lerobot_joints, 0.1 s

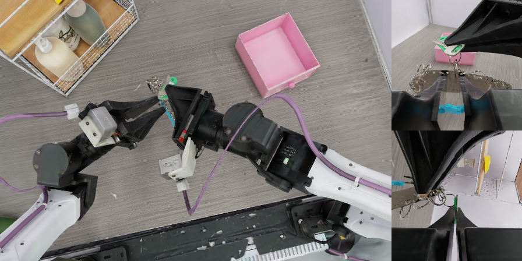R joints 48 80 49 15 -6 -87, 315 18 244, 56 78 -28, 23 18 96, 4. L joints -21 90 27 74 47 -9, 306 53 209, 37 -92 13, -93 -37 2, 15. Camera 141 5 764, 18 -4 -98, -22 -98 0
{"right_j1.pos": 48.2, "right_j2.pos": 79.9, "right_j3.pos": 48.6, "right_j4.pos": 14.8, "right_j5.pos": -5.7, "right_j6.pos": -86.8, "right_grip.pos": 5, "left_j1.pos": -20.8, "left_j2.pos": 90.2, "left_j3.pos": 27.2, "left_j4.pos": 73.8, "left_j5.pos": 46.6, "left_j6.pos": -9.1, "left_grip.pos": 18}

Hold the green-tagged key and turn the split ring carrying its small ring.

{"right_j1.pos": 48.2, "right_j2.pos": 79.9, "right_j3.pos": 48.6, "right_j4.pos": 14.8, "right_j5.pos": -5.7, "right_j6.pos": -86.8, "right_grip.pos": 0, "left_j1.pos": -21.8, "left_j2.pos": 90.3, "left_j3.pos": 26.9, "left_j4.pos": 75.7, "left_j5.pos": 45.5, "left_j6.pos": -9.9, "left_grip.pos": 13}
